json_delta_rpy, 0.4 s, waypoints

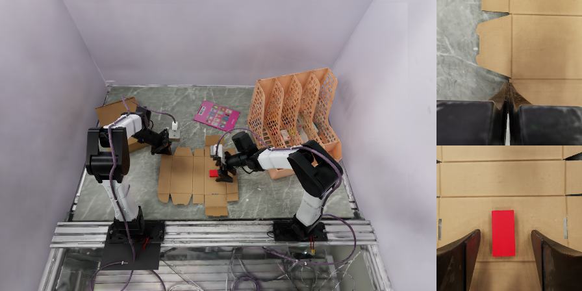R 246 6 21, -1 81 -58, 100 1 0, 70. L 328 211 41, -1 -70 -72, -100 -1 3, 0. Camera -186 43 943, 52 -4 -85, -1 -100 4

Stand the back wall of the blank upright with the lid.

{"right": {"position": {"x": -0.5, "y": -1.6, "z": -4.0}, "rotation": {"roll": -0.5, "pitch": 0.1, "yaw": 0.0}}, "left": {"position": {"x": 1.8, "y": -6.4, "z": 37.4}, "rotation": {"roll": 4.0, "pitch": -0.8, "yaw": 0.0}}}
